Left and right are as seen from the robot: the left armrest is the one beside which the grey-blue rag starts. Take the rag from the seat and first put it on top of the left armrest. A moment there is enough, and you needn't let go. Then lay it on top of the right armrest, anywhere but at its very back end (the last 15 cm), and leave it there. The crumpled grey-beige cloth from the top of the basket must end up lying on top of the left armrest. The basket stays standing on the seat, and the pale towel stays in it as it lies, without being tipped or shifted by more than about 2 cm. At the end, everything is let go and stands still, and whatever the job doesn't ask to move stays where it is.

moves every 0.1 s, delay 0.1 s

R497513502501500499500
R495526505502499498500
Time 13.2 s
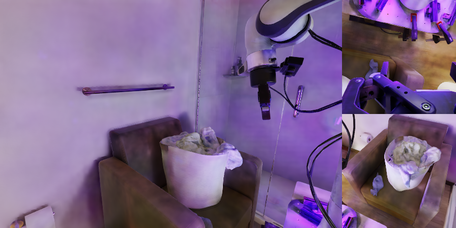C513 R578537378507595470448478418089e641453302

R490547509504499497500
R488563512506498495500
R487574514507498493493
R487578515507498492493
R487579516507499491492
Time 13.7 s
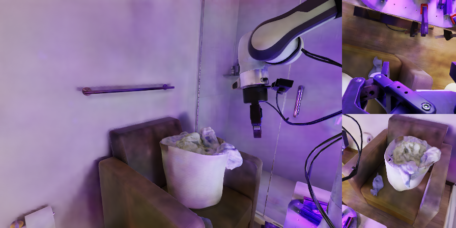C513 R574554381509596475449483416084e636450307

R487579516507499491500
R486579517507499491495
R486580517507499491500
R485580518507499491495
R485581519507499491500
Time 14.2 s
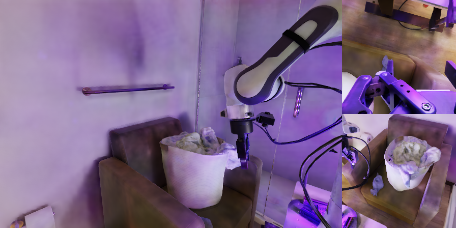C513 R568585387517597484450495414076e615443328

R483582520506499492495
R481582522506499492500
R477582525505499493500
R475582527505499493500
R472583528504499494500
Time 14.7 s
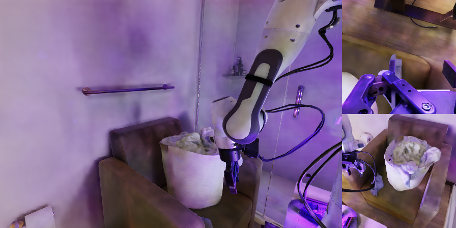C513 R562611392524597491451504413071e586449351

R471583529504499495500
R469583530503500496500
R468583531503500496500
R467579531503500497500
R467576530502500498500
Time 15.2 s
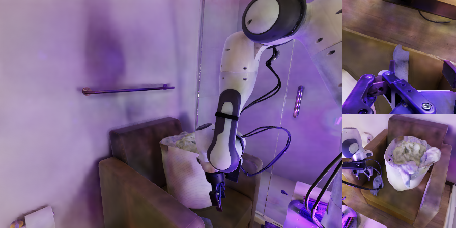C513 R553638401528596494453508412071e563469368

R470563526
R475552522
R482533516
R488519511502503501500
R492508507501503501500
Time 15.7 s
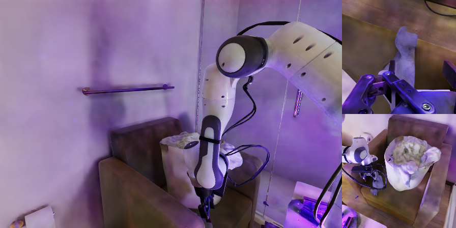C513 R547655407530595495455510411071e553486375

R494503505501503501500
R495501503501503501500
R496501503
R497501502
R498501501
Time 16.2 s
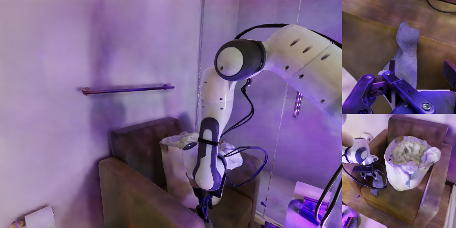C513 R546655408530595496454511412071e552487376

hold
hold
hold
hold
hold
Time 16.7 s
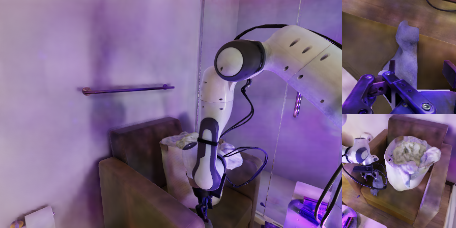C513 R545656408529595495452510413071e552488376

hold
R497504504501500503500
R494508508503500506500
R493517512505501509500
R493525515505501510500
R498533512504501508500
R501538509503501506500
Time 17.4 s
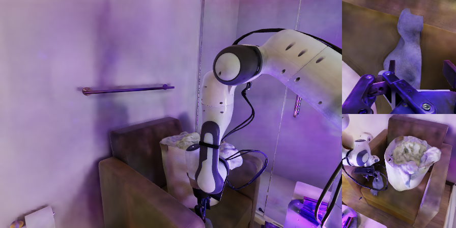C513 R543660411521598500450510414071e552492378

R503541506502500503500
R503542504
R502538503
R501533503
R500522504
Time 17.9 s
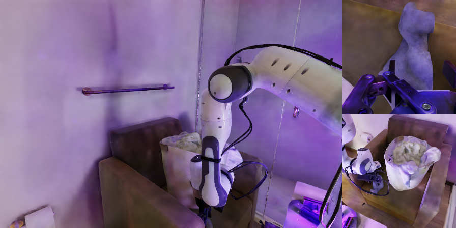C513 R545673412518598501449510414071e551504383

R499512504
R498505504501500501460
R498500503501500501460
R498499502500500501460
R499499501500499501460
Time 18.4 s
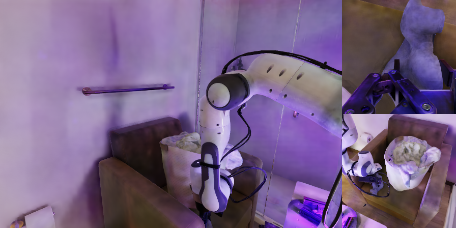C513 R545678413518598502449510415050e550509384

R499499501500499500460
R500499500500499500460
R500499500500499500470
R500499499500499500473
R500499499500499500474
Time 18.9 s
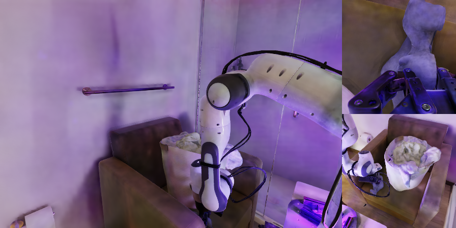C513 R545677414517599502449510415026e550509384

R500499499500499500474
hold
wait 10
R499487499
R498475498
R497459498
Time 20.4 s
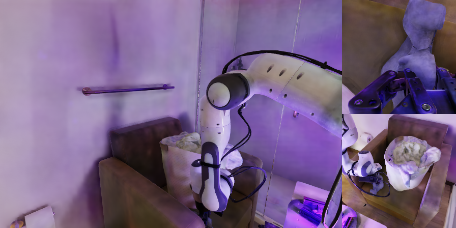C513 R545677414517599502450510414026e550507383

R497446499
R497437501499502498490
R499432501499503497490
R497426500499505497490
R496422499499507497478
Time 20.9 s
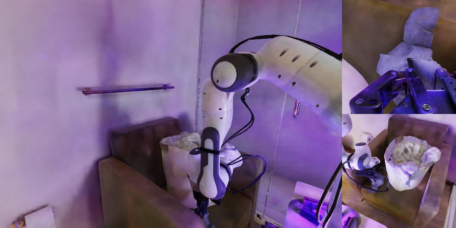C513 R540659414516599503450510414016e553491378

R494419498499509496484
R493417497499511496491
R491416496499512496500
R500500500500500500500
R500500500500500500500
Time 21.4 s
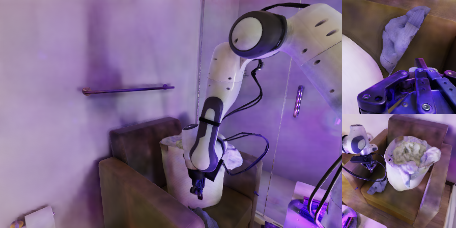C513 R534633414518598502447511416000e560473371

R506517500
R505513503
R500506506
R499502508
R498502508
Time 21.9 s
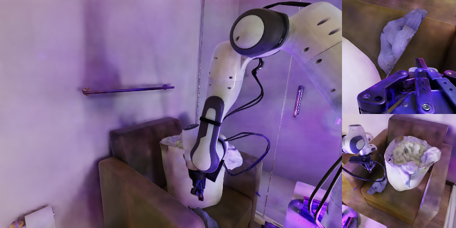C513 R536637412519598501448511415000e560473370

R498502508
R500507510502505500514
R502513511503508500510
R505522511505513500525
R506529511507518499516
R506535511508521499535
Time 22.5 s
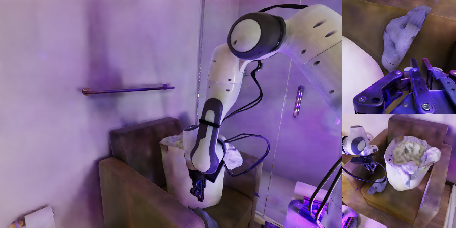C513 R537639415518598502443512419017e558475371

R505537511509522499526
R504536511509522499532
R504534512509521499523
R503528511507517499521
R502523510506514499513
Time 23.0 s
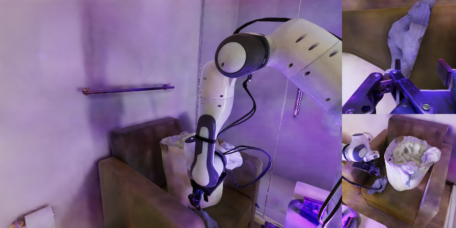C513 R540650417520598506427519435060e550485371

R501515508504510500505
R500509506503508500500
R500504504502506500500
R500502503502505500500
R500501503502504500500
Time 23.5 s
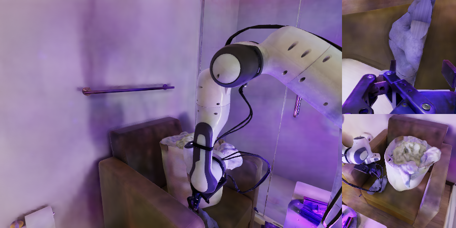C513 R540655419521597508422522441069e547490371

R500502502502504500500
R500502501501503500500
hold
hold
hold
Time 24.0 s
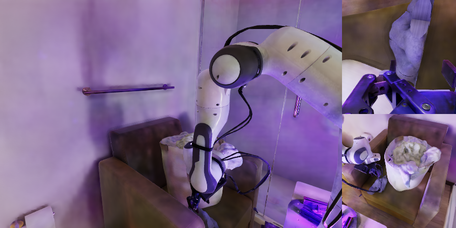C513 R540655419521597508420522444069e547491371

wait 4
R502510499
R504520498
R507530498
R507537498
R506540500
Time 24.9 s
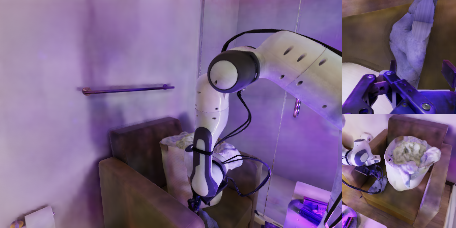C513 R542659419522597509420523444069e546494371

R505541501
R503538502
R502535503
R500524502
R498515501
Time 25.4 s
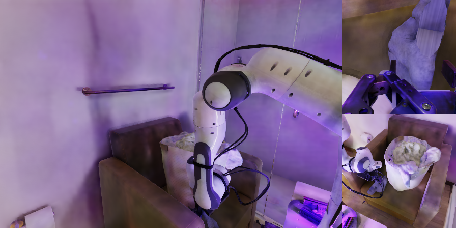C513 R545673420523597510421524444069e543506374

R496507500499501501460
R495503499499501501460
R496501498499501501460
R498501497499501501460
R500501498499501501460
